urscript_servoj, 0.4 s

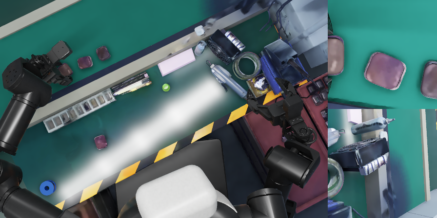R joints 19 -7 -27 -153 19 70 60, 377 -337 208, 78 22 -58, 27 -96 0, 92. L joints -67 56 -78 -83 25 50 -51, 514 348 67, 12 -21 -97, -86 -51 0, 58. Camera 263 4 1422, 5 -1 -100, -11 -99 0
servoj([0.3239, -0.1149, -0.4796, -2.6664, 0.3306, 1.2172, 1.0517]) # right
rq_move(0) # right
servoj([-1.1635, 0.9796, -1.3535, -1.4537, 0.4330, 0.8743, -0.8904]) # left
rq_move(95) # left

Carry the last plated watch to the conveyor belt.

servoj([-1.1652, 0.9806, -1.3535, -1.4538, 0.4369, 0.8741, -0.8968]) # left
rq_move(78) # left
